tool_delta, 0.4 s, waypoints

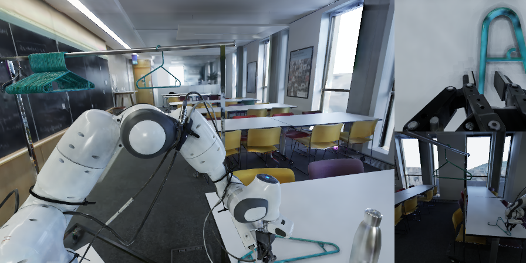R 215 650 567, 0 100 1, -15 -1 99, 31. Camera 670, -1 25 97, 100 4 0

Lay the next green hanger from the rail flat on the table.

R506509439499501499501
